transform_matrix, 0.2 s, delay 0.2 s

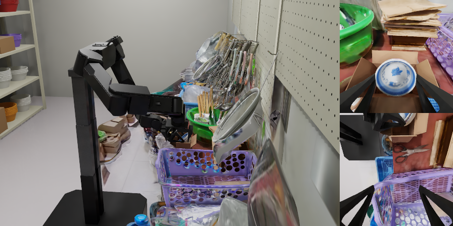R 450 -306 188, 0 17 -99, 100 0 0, 99. L 461 -104 103, 85 -1 -52, 2 -100 5, 82. Camera 579 -1761 853, -11 93 -34, 99 11 0
right matrix: -0.003 1.000 0.001 0.450 0.986 0.003 0.168 -0.306 0.168 0.002 -0.986 0.188; gripper: 0.099
left matrix: 0.525 0.019 0.851 0.461 0.052 -0.999 -0.010 -0.104 0.850 0.050 -0.525 0.103; gripper: 0.082

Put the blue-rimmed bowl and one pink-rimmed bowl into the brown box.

right matrix: -0.003 1.000 0.001 0.450 0.986 0.002 0.168 -0.306 0.168 0.002 -0.986 0.188; gripper: 0.100
left matrix: 0.532 0.018 0.847 0.459 0.054 -0.998 -0.012 -0.105 0.845 0.053 -0.532 0.100; gripper: 0.076
